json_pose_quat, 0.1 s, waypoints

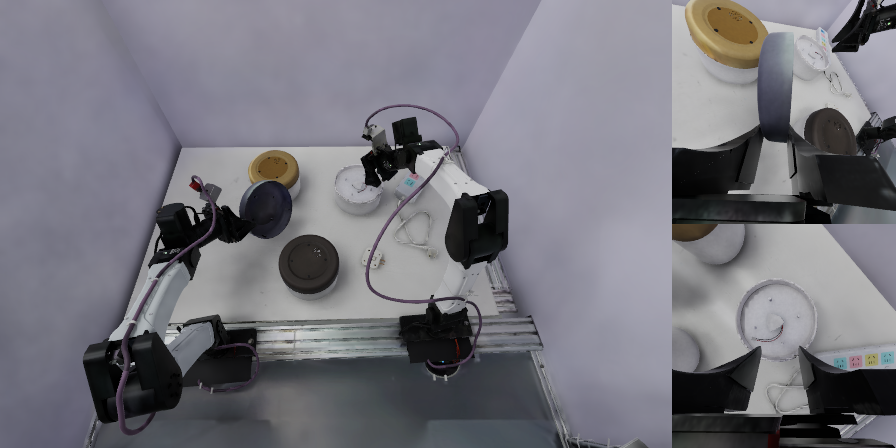R 451 -173 153, 50 48 -71, 68 -73 -2, 60. L 294 212 166, 69 -65 -32, -52 -75 42, 36. Camera -135 6 857, 51 -5 -86, -8 -100 2
{"right": {"position": [0.451, -0.173, 0.153], "rotation": [0.145, -0.863, -0.336, -0.349], "gripper": 0.060}, "left": {"position": [0.294, 0.212, 0.166], "rotation": [0.334, 0.802, -0.123, 0.479], "gripper": 0.036}}

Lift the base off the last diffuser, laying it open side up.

{"right": {"position": [0.467, -0.165, 0.162], "rotation": [0.107, -0.871, -0.265, -0.399], "gripper": 0.058}, "left": {"position": [0.274, 0.221, 0.152], "rotation": [0.401, 0.817, 0.021, 0.415], "gripper": 0.000}}
